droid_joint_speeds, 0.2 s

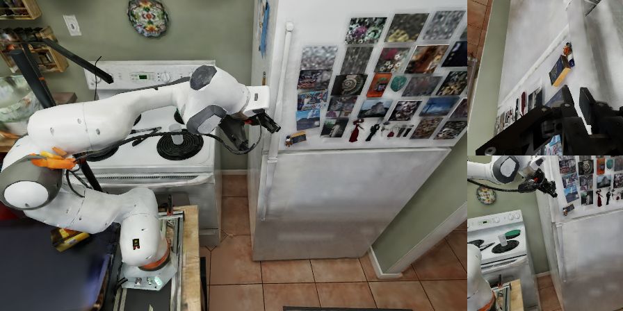R joints 8 -44 13 -141 16 143 -9, 454 202 391, 66 26 -70, -36 93 0, 15. Camera 242 -431 925, 8 69 -72, 99 -12 0

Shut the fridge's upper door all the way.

[0.08, -0.47, 0.12, -0.32, 0.03, -0.12, 0.17, 0.48]
